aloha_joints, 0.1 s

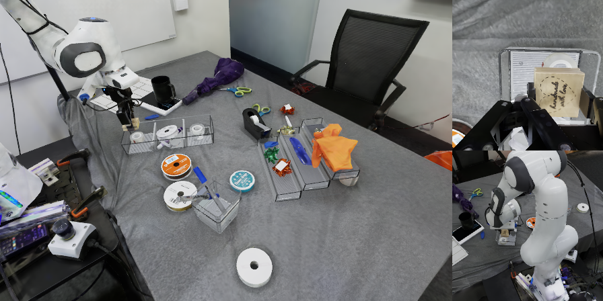R joints 5 6 7 -158 -4 163 41, 379 83 93, -1 0 -100, 46 89 -1, 50. Camera 251 -713 606, 41 61 -68, 81 -59 -4
[0.082, 0.102, 0.117, -2.750, -0.072, 2.844, 0.714, 0.56]

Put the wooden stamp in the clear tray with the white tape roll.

[0.096, 0.209, 0.091, -2.730, -0.117, 2.944, 0.754, 0.11]
